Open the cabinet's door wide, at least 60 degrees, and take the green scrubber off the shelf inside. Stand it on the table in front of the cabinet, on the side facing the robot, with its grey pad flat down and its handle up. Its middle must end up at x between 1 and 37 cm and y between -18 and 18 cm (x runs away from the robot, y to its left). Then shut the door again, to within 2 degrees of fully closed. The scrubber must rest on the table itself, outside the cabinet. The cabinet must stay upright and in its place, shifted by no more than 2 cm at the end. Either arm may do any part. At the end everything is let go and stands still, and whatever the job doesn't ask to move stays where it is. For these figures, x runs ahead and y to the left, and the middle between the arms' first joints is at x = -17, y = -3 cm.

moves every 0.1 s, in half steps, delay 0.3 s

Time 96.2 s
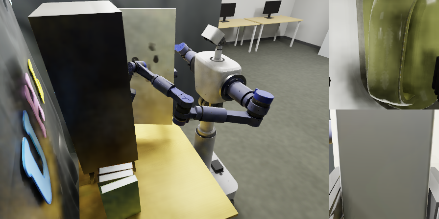C534 R505643551514484402401500486031e483656710 L425668495460592503591540511047e521624442

L496508501
L496508499
L496508499
L496506499502498501500
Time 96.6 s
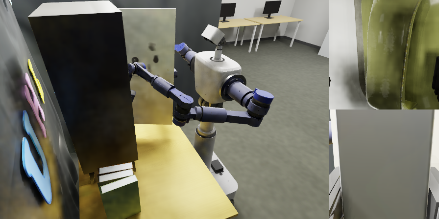C534 R505643551514484402401500486031e483656710 L425669495460592503591540511047e521625442

L498506499
L498508499
L496508501
L496506499
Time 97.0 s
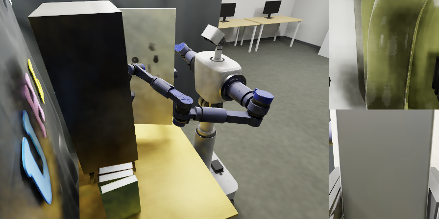C534 R505643551514484402401500486031e483656710 L424671495460591504591540511047e521626443

L498506499
L496506499
L497506501
L500504500500500500460
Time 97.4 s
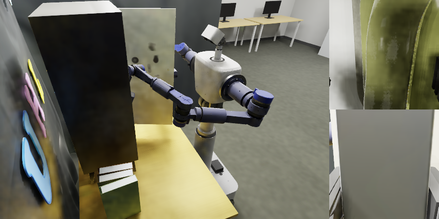C534 R505643551514484402401500486031e483656710 L423672495460591504591540512047e521626443

L500502500500500500460
L498500499500500500467
L498500499500500500480
L500500500500500500480
